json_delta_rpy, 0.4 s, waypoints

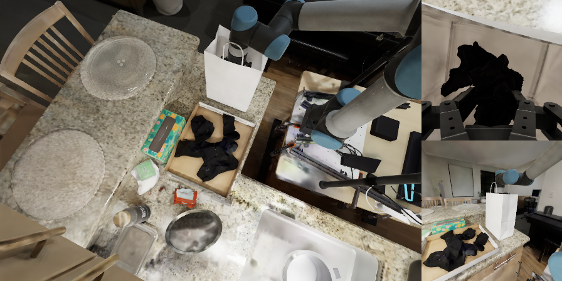R 495 43 75, 1 0 -100, -98 -19 -1, 35. Camera 374 564 827, 11 -24 -96, -91 -41 0

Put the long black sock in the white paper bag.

{"arm": {"position": {"x": -0.3, "y": 0.1, "z": -15.5}, "rotation": {"roll": 0.0, "pitch": 0.3, "yaw": 0.1}, "grip": 0.00}}
